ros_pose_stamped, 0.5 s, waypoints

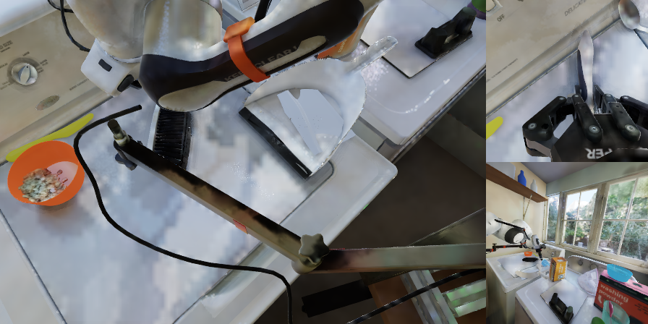R 603 -532 19, -6 -33 -94, -98 18 1, 23. Camera 566 -62 533, -13 -44 -89, -96 28 0
pose: {position: {x: 0.6029, y: -0.5324, z: 0.0195}, orientation: {x: 0.633, y: -0.755, z: 0.107, w: 0.132}}
gripper: {position: 0.0232}

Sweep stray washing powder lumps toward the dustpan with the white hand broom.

pose: {position: {x: 0.5987, y: -0.5138, z: 0.0904}, orientation: {x: 0.576, y: -0.807, z: 0.086, w: 0.098}}
gripper: {position: 0.0000}
